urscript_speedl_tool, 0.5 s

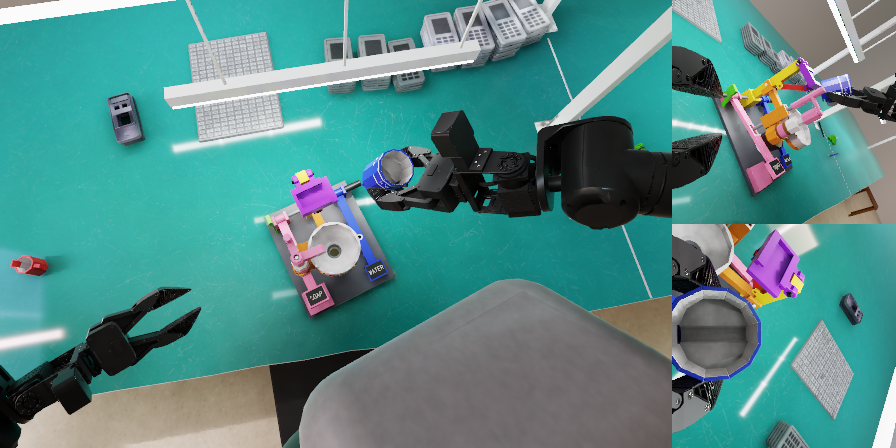R 79 651 275, -67 66 35, 50 6 86, 64. L -267 710 53, 79 28 54, 37 48 -79, 36. Camera 861, 0 96 27, 100 0 0

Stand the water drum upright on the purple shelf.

speedl(in_tool([0.110, -0.031, 0.055, -0.34, -0.18, 0.44]), a=5) # right
rq_move(193) # right
speedl(in_tool([0.000, 0.000, 0.000, 0.00, 0.00, 0.00]), a=5) # left
rq_move(154) # left
